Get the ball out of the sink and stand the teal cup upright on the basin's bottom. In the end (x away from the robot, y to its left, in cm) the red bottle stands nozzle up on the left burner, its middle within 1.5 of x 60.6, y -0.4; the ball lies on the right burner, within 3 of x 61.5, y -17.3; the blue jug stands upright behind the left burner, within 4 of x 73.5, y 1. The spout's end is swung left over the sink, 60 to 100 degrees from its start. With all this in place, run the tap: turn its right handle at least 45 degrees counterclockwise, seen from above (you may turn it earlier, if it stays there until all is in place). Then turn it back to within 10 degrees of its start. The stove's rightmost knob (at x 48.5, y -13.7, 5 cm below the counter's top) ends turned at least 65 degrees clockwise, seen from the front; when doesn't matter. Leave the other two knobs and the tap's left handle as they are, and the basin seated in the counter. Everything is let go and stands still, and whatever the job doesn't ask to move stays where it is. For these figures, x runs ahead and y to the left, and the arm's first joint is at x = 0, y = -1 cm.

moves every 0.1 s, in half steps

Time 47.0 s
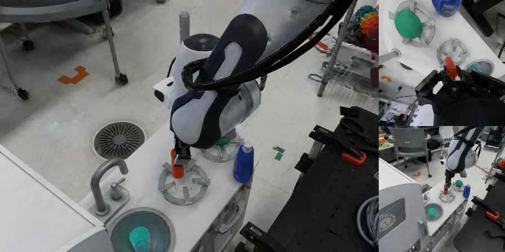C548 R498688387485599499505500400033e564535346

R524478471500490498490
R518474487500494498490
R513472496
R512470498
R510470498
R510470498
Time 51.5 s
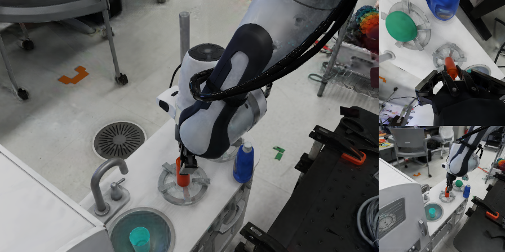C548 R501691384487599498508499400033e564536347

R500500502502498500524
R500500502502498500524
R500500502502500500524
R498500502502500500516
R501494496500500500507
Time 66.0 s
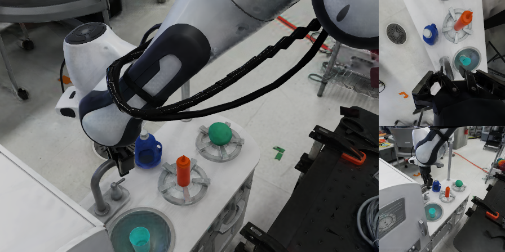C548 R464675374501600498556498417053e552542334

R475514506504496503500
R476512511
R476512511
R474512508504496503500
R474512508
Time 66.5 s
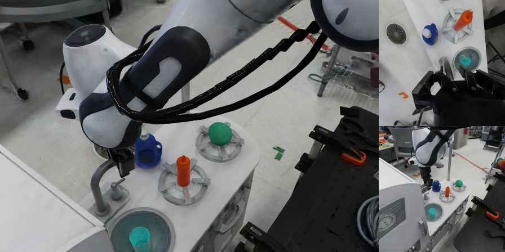C548 R464676374502600498557498418053e551543333

R473508508
R473500508
R474492510
R482486511
R491486507
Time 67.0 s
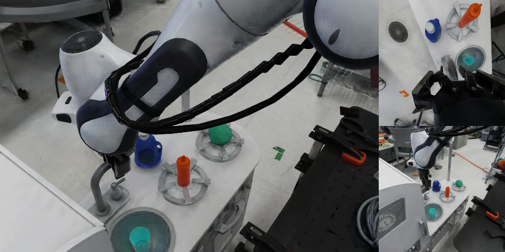C548 R460678375500600500558500418053e551547333

R500490502
R504496499
R507498497
R507500497
R505498497
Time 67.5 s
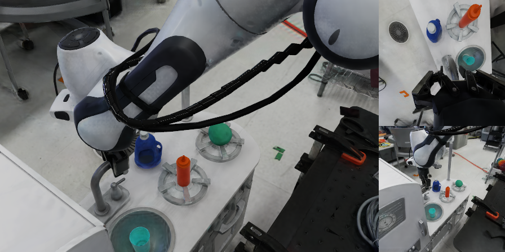C548 R460677375500600500558500418053e551547333

R504498499
R504498499
R504498499
R504498499
R504498499
R504498499
R504498499
R504498499
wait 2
R505496495500506500500
R509496491500510500500
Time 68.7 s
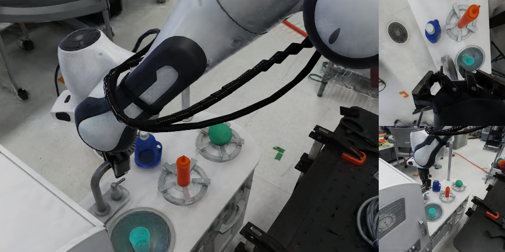C548 R461677374501600499557499418053e551546333

R518496476500520500500
R524496463502528502500
R523496453502536502500
R522494447504538503500
R515494442504540503500
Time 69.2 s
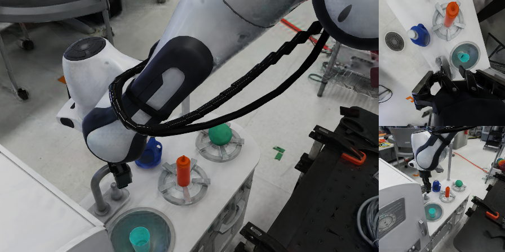C548 R465678367501600499541498409053e551541332

R507492440504542503500
R497492441504542503500
R488492444504542503500
R488480456504534503500
R491468466503528505500
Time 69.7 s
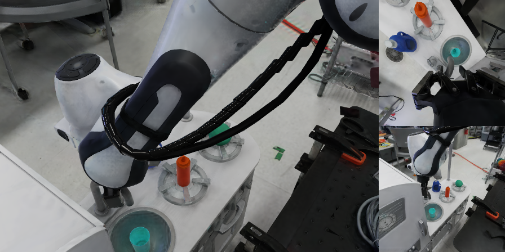C548 R465677355502600499518498402053e548535326

R497444481503518505500
R501422492503512505500
R502412500501506504500
R500410502
R495430505
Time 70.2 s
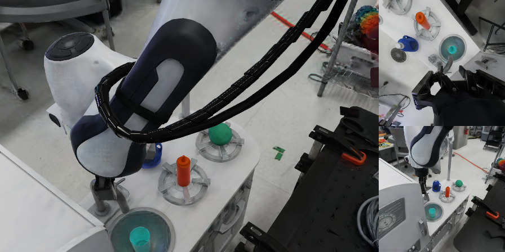C548 R464665354500600500513500401053e550525324

R491452507
R493474505
R495490503
R496498501
hold
R496498501
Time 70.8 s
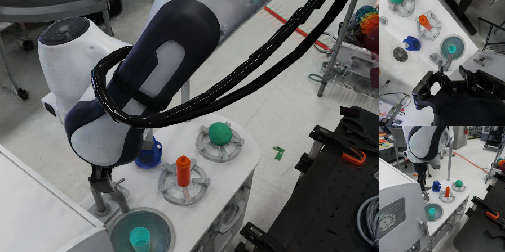C548 R464660354500600500513500401053e551522323

R496498501
R496498501
R494498501
R494498501
R494498501
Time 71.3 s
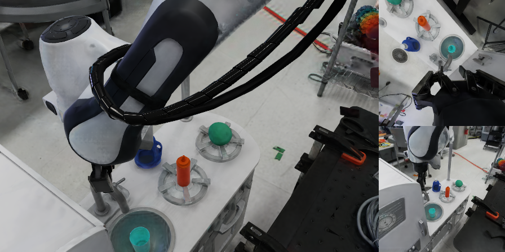C548 R464660354500600499511499401053e551521323

R494498501
R496500501
hold
hold
hold
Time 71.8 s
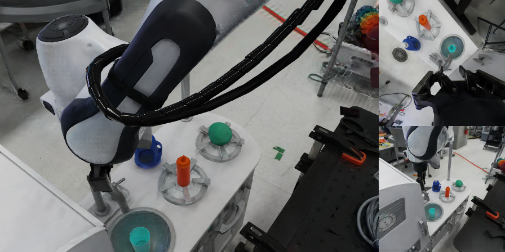C548 R463660355500600500512500401053e550522323

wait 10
Re498504500
R500506502500498500500e496504497
R501510504498494502500e496506497
R505514509496490501500e493508495
R504516513495484503500e491510493
R504520517495480505500e489512490
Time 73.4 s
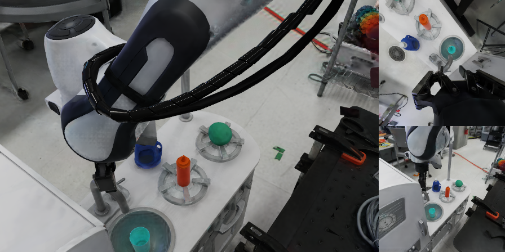C548 R465661355500600496517496402053e550522322

R503522519497478506500e488514488
R502524525497476508500e488516486
R502524531498474512500e486518486
R501524536500472514500e486518484
R500522542504470517500e486518484
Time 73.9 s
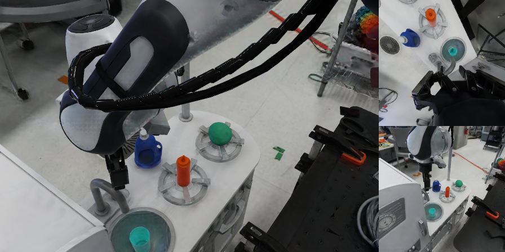C548 R467665359497600491532492406053e548525320

R499520546506470517500e486518484
R501518551508470517500e486518484
R500514555510472518500e486518484
R500512557513472518500e486518484
R500510557516474516500e488518484
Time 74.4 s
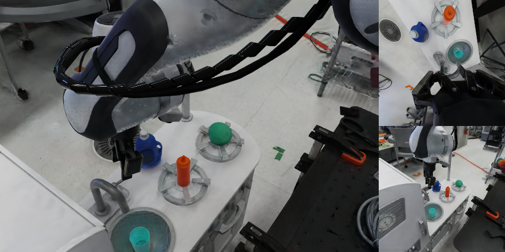C548 R468667367488599490550497413053e546527318

R500508557516476515500e488516484
R500504555516478515500e490516484
R501502551516480513500e490514486
R501502547517484511500e492512489
R502504541515488508500e493510491
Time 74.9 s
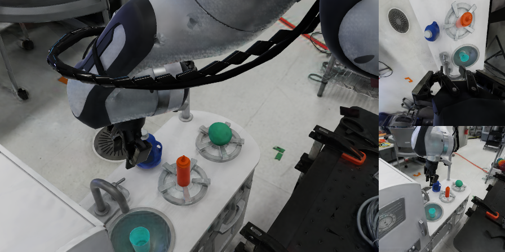C548 R468667374481598493561506421053e545529315

R501504533513492506500e495510493
R502504525512496504500e497508495
R503504521510500501500
R504504517508500501500
R504504517508502501500
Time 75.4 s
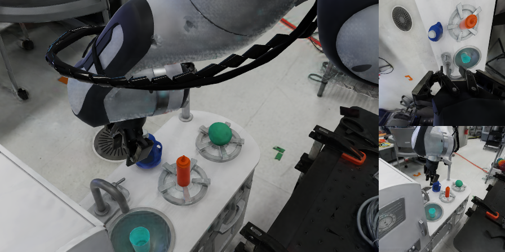C548 R467667375480598495564509423053e544529315

R506506517508502501500
R506506513
R505504509
R504502503
hold
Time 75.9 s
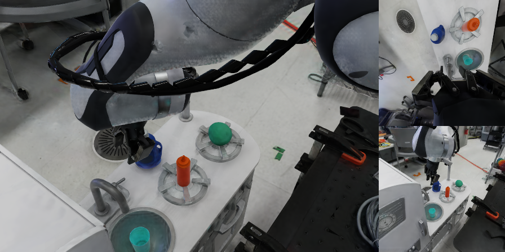C548 R468668377479598499563512423053e544530315

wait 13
R500496500
R500496500
R500496498
R500496498
R498504498498500500477
R498512498498500500477
R492538497498500500480
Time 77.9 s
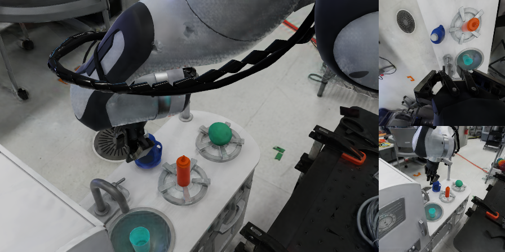C548 R468668377480598499563512423036e544531314

R486562498498500500490
R478596497
R467620501
R461624504
R460618510
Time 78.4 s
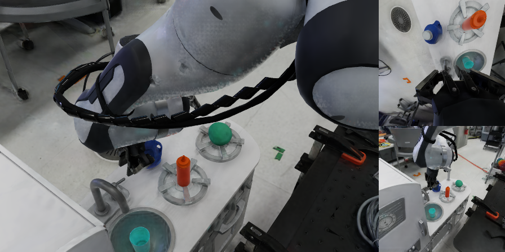C548 R468681375482598497565510424030e542541315

R459602514501504504500
R459590514501504506500
R463572515499504506500
R468560513499506506500
R474544512499506504500
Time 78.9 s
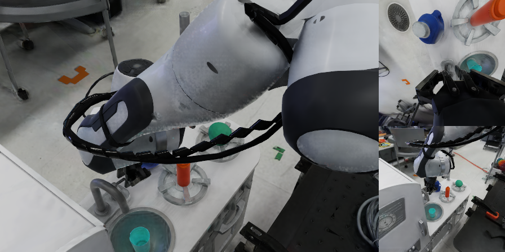C548 R465692375481598498564511424030e542554316

R478532509499504504500
R481524507
R485520508
R487518506498504502471
R491520507498504502471
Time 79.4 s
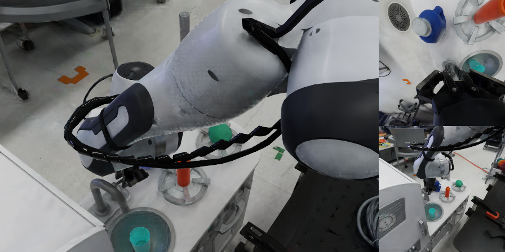C548 R463694376480598499564512424022e543556316

R491518505498504502474
R489512504498502502484
R490506499498500500492
R493506495498500500493
R493506495498500500493
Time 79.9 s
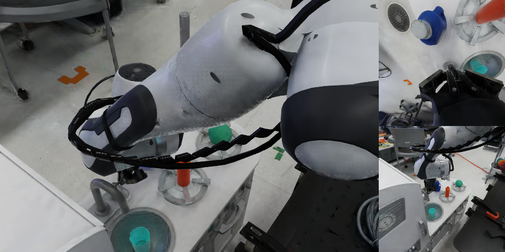C548 R463695377480598499563512423008e543558318

R493506495
R493506495
R493506495
R493506495
R493506495
R492506497500494500493
R490506499502488500493
R490506499504476501493
R488506500506466501493
R486506502508454501493
R486506502508448501493
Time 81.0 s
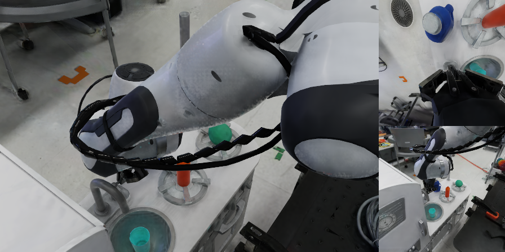C548 R462695378480598499573514433008e544559318

R484506502510444501493
R484506502510442503493
R484504502510440501493
R484504500510440501493
R482504499510438501493
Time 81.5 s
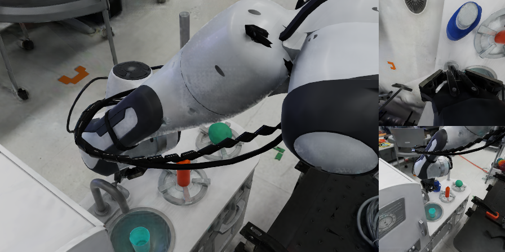C548 R460695379480598500590518461008e545561320

R482504497510438501493
R482504497510440501493
R484504496510440501493
R484504496510440501493
R484504496510440501493
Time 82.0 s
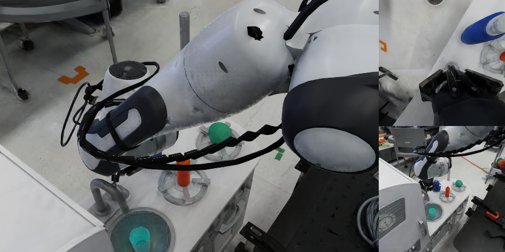C548 R458695379479598500598521495008e546563322

R487504494506448501493
R489504494504458499493e511514518
R493504495502472498493
R495504495500482500493
R497504495500488500493
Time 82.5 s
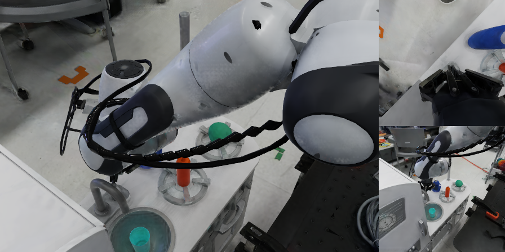C548 R457695379480598499597520513008e547564324

R497504495500490500493
R497504495500490500493
R497504495500492500493
R497504495
R497504495
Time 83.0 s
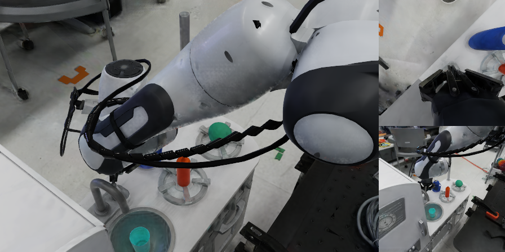C548 R457695379480598499597520515008e547564324

R497504495
R501504496498500500493
R505504497498506500493
R509504495496516499493
R513502496492528501493
R515502496490540501493
R517502494490546501493
R517502492490550499493
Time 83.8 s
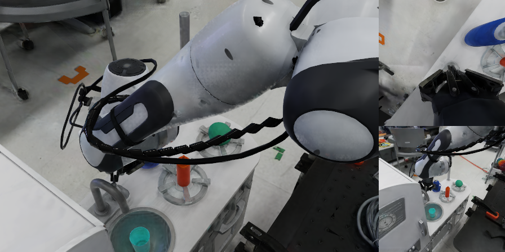C548 R458695379479598497598521498008e547563325

R517502492490554499493
R518502490490554499493
R516502490492554499493
R516502488492554497493
R514502486492554497493
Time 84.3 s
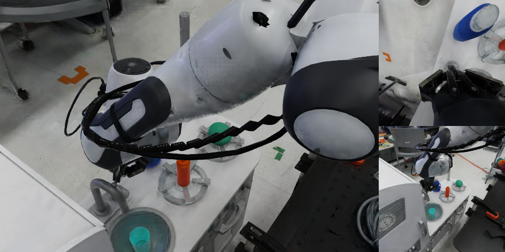C548 R460695379479598496593518468008e547562324

R514502486492556497493
R513502484492556499492
R513502484492556499493
R511502481494554499492
R511502481494554499492
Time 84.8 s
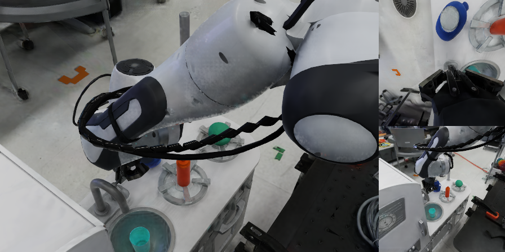C548 R462695378480598496579514441009e546560322

R509502481494556499492
R507502481496546499492
R505502482498538500492
R502502484500526500492
R502500486500518500492e493488491
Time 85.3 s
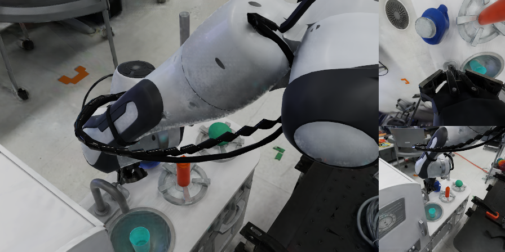C548 R463695377480598496565510425009e545559321

R500500486502512500492e495490493
R500500488502510500492
R500500488502508502527
R500500488502506502527
R500500488502506502526
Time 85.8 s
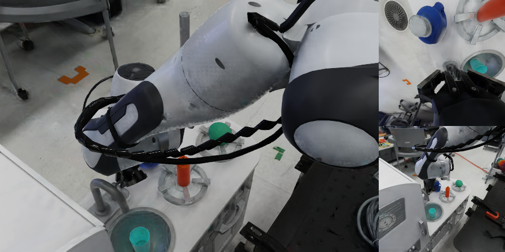C548 R462696376479598497563511423024e545559321

R503498492502504500516
R504494499502504498508
R504490501
R504490501
R504490499
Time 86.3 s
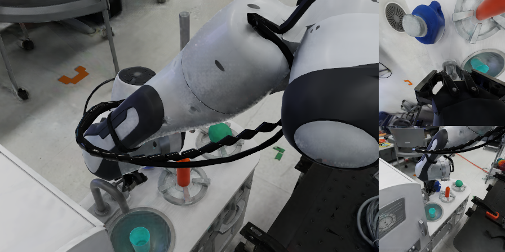C548 R462697376479598498561511422036e544559320

R504490499
R502492498
R502494500
R504498501
hold
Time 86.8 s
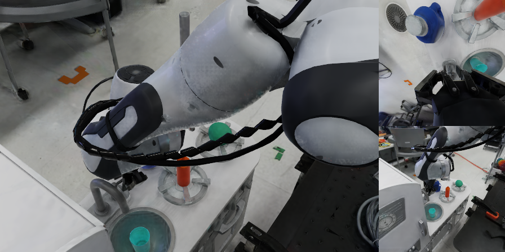C548 R463695376480598498561511422036e544557320

hold
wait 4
R500498498
R502496498
R507486497
R513474496
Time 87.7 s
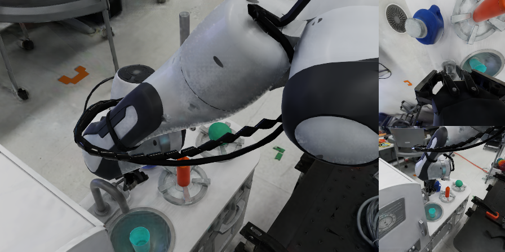C548 R463695376480598498561511422036e544556320

R521458497500498502465
R526446502500498502465
R545444513494508501468
R561446523486518502478
R590446546477532503487
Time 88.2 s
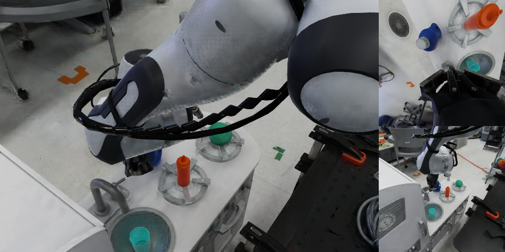C548 R470687379481598498556509418002e545546322

R613444559469540502500
R624438567461550502500
R622430567457554504500
R619434556455560503500
R617444546455562503500
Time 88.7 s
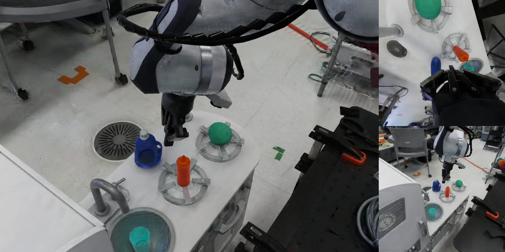C548 R494678394480597484526490404000e553534334

R618474522457560504500
R621500504459558502500
R624530484459560502500
R622546472459560502500
R615560462461560504500
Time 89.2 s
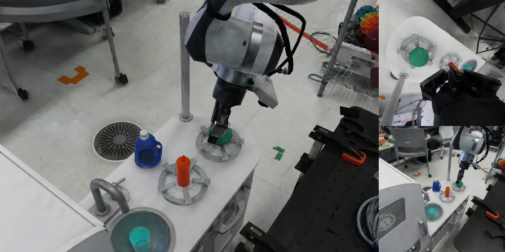C548 R521681395474592470488466407000e563530344

R607568459461560504500
R595580458465558507500
R587588456467556505500
R566584463473548506500
R551578469477540507500
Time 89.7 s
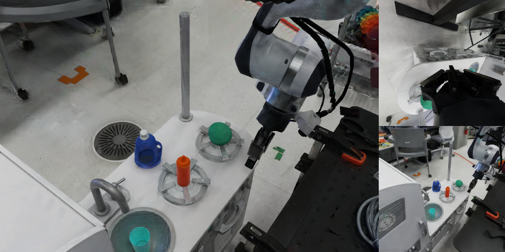C548 R544695386464585462458449425000e572536353

R525560481483530508500
R509546491487524508500
R491528503493518509500
R480518511497512510500
R476512515499508508500
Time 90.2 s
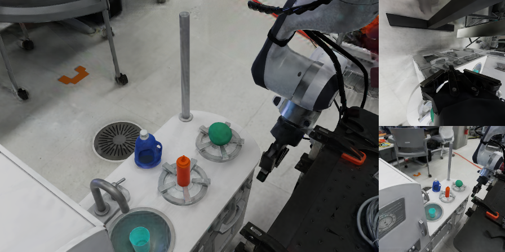C548 R550701382460583461450444433000e576541356

R473510516499506508500
R475510517501506508500
R475510517501506508500
R482512515501504508500
R488512510499502506500
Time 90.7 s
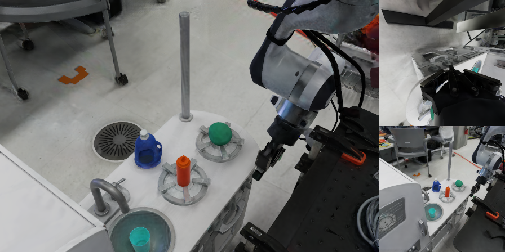C548 R547702383457582461450443435000e576542356

R497510508
R499506504
hold
hold
R498496498
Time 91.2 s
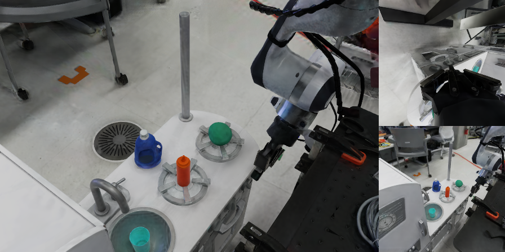C548 R546703384456581461450442435000e577544357

R500496498
R502496498
R502496498
R502496498
R502496498
R502496498
R502496498
R502496498
R502496498
R502496498
R502496498
R502496498
R502496498
R505498497
R505498497
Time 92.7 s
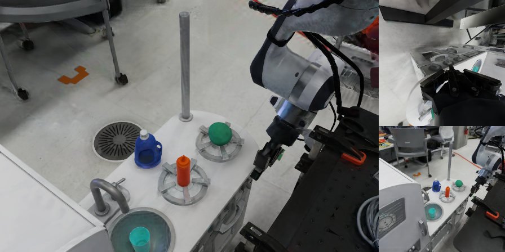C548 R546703384456581461451442435000e577543357

R503498496
hold
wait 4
R502512500
R504524499
R506546499
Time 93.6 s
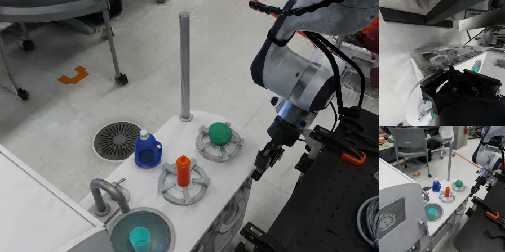C548 R547703383456581461451442435000e577544357

R509568497
R508584501
R503594509
R495586518
R488574525504504503500
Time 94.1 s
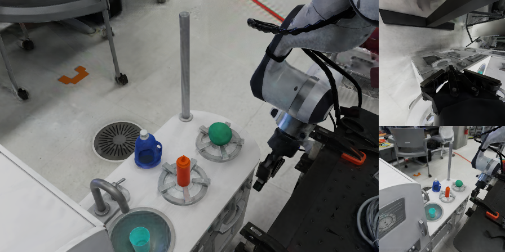C548 R548712381458581459451442435000e577551357

R481556530504504503500
R477542531504504503500
R475536531504506503500
R476534529502506502500
R479532521500506502500
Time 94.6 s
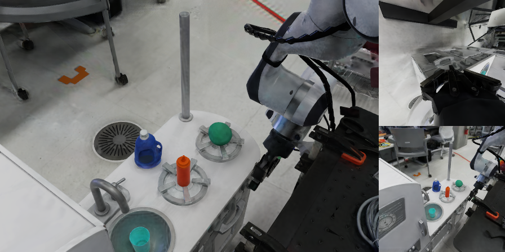C548 R546715384457581461453443433000e577556357

R484530514500506500500
R487528508498506500500
R489524506498506500500
R489524506498506500500
R489524506498506500500
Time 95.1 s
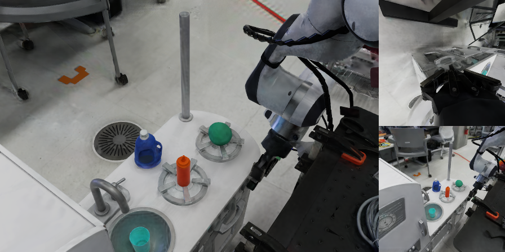C548 R545716385457581461452443433000e577557357

R491522507498506500500
R495516507
R499508508
R501502506
R501498506
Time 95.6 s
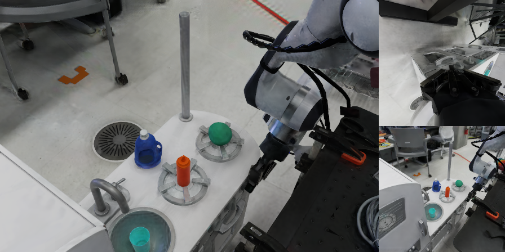C548 R544719385456581461450442435000e577560357

R499496506
R499494506
R499494506
R498492512
R498488516
R501486520
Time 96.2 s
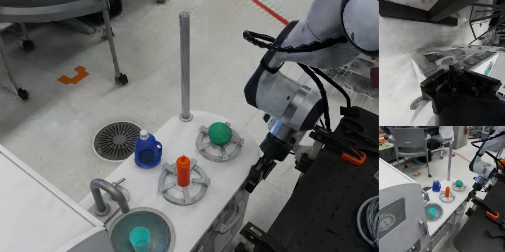C548 R545719385457581461451442435000e578561357

R504484525
R508484527
R509486532
R508490529
R506494525
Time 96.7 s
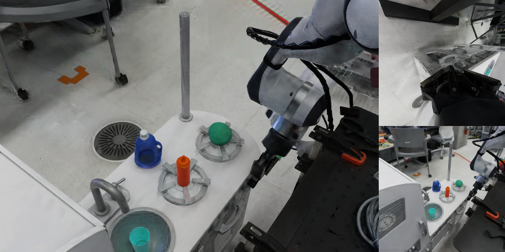C548 R547718389457582462450443435000e579561358

R506500517
R502504514
R499504510
R495502505
R492498501
